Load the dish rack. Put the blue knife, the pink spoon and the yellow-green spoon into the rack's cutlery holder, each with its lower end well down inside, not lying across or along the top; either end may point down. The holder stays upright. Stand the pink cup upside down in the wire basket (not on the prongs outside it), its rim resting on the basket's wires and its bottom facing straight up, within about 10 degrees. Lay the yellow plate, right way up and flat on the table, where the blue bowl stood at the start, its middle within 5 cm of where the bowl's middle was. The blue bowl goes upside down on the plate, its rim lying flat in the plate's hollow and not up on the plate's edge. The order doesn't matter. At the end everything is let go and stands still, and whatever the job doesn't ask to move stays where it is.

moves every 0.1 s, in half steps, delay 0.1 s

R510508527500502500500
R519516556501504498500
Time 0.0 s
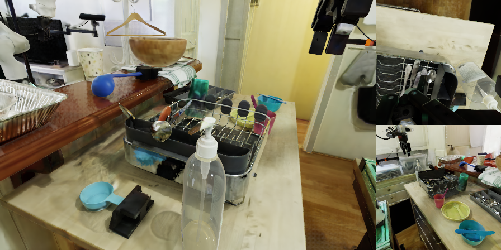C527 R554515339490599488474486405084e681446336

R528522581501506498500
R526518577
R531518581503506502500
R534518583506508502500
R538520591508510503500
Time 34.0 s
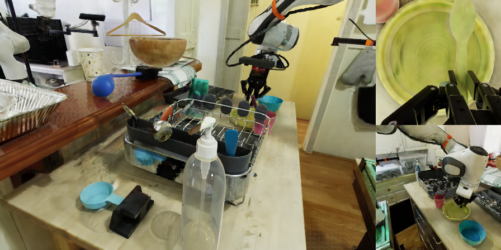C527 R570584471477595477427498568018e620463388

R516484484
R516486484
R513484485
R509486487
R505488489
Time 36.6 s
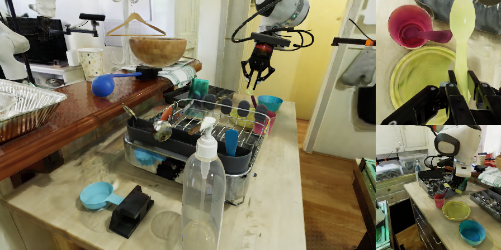C527 R564561454475591468405484528018e630452376

R478446423502446528490
R477444422502446528490
R474444423502448531490
R472444421502448531490
R470446422503450534490
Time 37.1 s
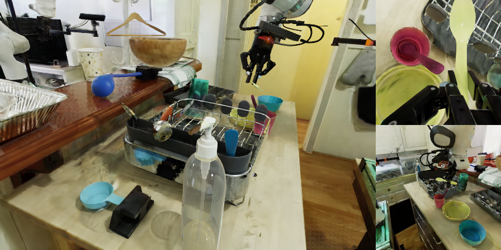C527 R559552442474589461405470495018e634449371

R468448421502450536490
R468448421502452536490
R468450421502452536490
R468450421503452537490
R466450420502452538490
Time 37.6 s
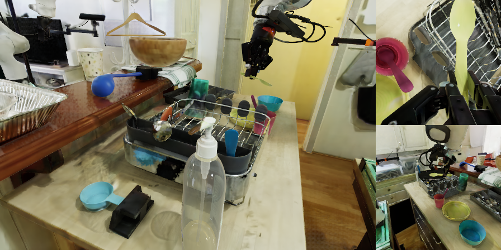C527 R553544429472585455418455465018e638446366

R466450420502454538490
R466450420504454540490
R468452421504454540490
R468452421504454540490
R468452421504456542490
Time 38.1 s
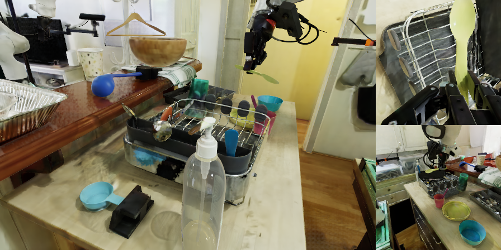C527 R547536415470580449443442443018e641445362

R465454421504456542490
R466454420504458542490
R466456420506458543490
R466456420506458543490
R468456421505458545490
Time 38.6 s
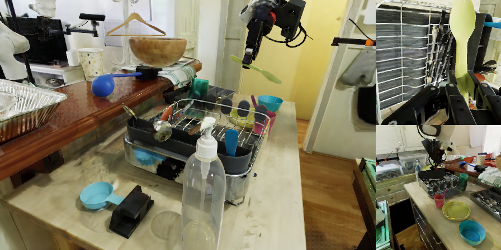C527 R541529401467575443475435428018e644443358

R468456421505458545490
R467458422506460546490
R467458422506460546490
R465460421506462546490
R465460421507462549490
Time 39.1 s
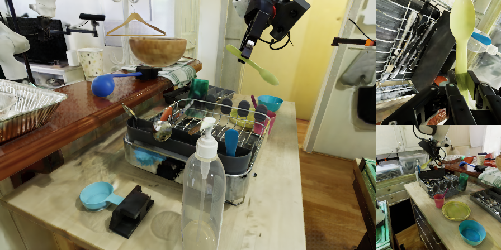C527 R535523387466570437511437424018e646443355

R465462421507464549490
R464464423507464549490
R463466425508466550490
R462468426508466550490
R460472425510468551490
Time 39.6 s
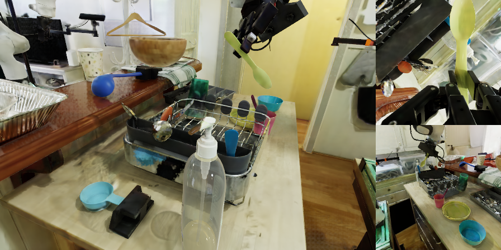C527 R529517372464563431546448428018e648442352

R459474427510470551490
R457476425511472554490
R457480425511472554490
R457484425511472554490
R456490424511474554490
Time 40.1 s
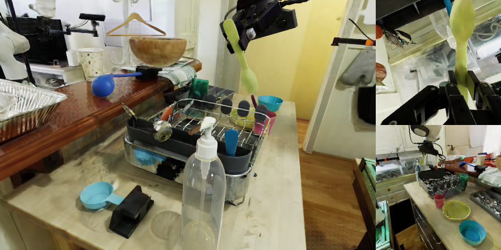C527 R523513357463556426573469440018e648442350

R454496423511476554490
R454512426510480549490
R457524433508484540490
R465524456506490529490
R468532470503496520490
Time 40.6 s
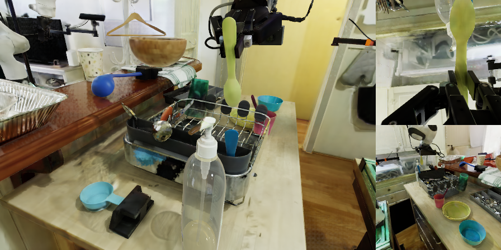C527 R517514342462551423587493452018e647442349

R469534481501502513490
R470536484500504510490
R470534486499504509490
R472530488500504507490
R475522494500504507490
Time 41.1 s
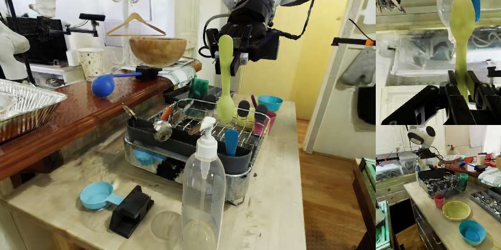C527 R515520337461550422589497454018e645442349

R478518499500504507490
R480518503500504507490
R481518506500504507490
R481522506500504507490
R480520503500504507490
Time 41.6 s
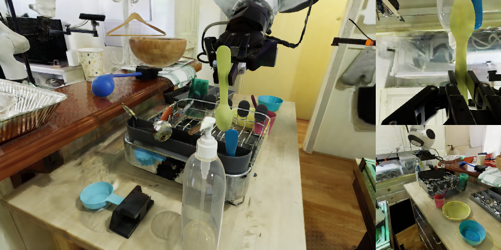C527 R514523336461550422589497454018e643442349

R480514503500504507490
R480508503500504507490
R480504503500504507490
R482502504500504507490
R485504504
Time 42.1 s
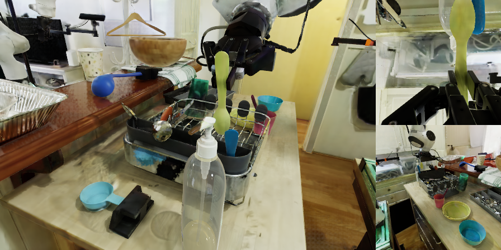C527 R513525336460549423589499454018e642443350

R490504503
R493502503
hold
hold
hold
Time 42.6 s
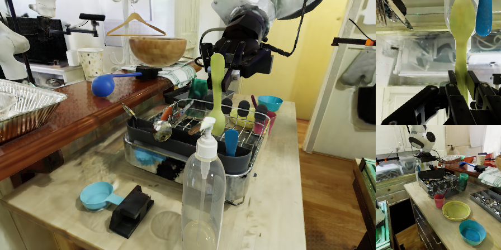C527 R512526336458548423588500453018e641443350

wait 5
R500510500
R500526500
R499546502
R499566502
R499586504
R501594506
R501578506
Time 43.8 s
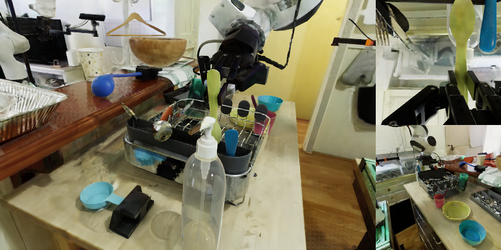C527 R511534337458548423588501453018e637444351

R501570506
R501558506
R503552507
R503546507
R504532505
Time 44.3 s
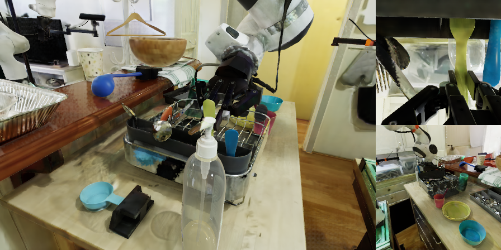C527 R510545338459549423588500453018e630446354

R504526505
R504522505
R503522507
R503524507
R503524507
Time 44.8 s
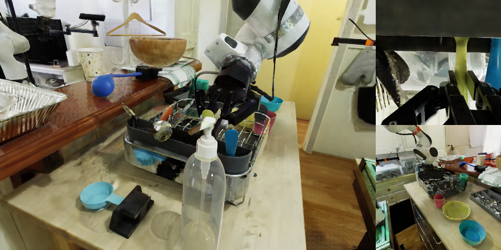C527 R510550338459549423588500453018e627447355

R503522507
R501520506
R501514506498502499519
R501510506500502500519
R501506506500500500519
